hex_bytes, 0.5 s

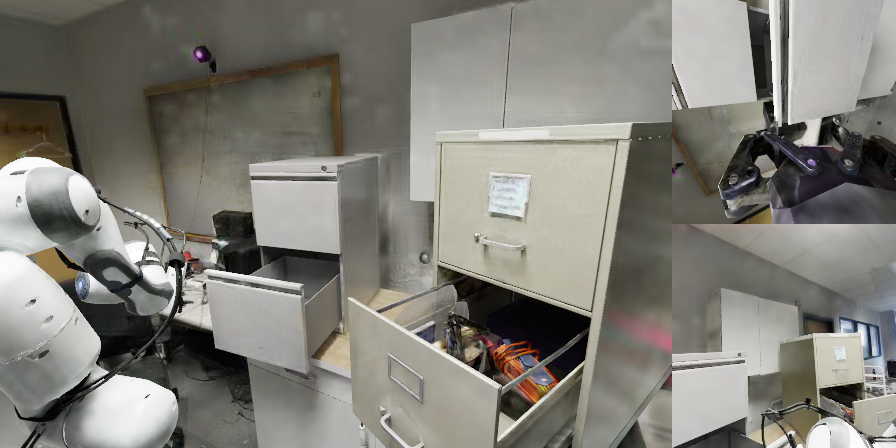R -465 440 993, 35 42 84, -18 91 -38, 88. Camera 768, -1 25 97, 100 4 0

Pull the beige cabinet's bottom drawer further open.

80580B7FC7FD80480A000
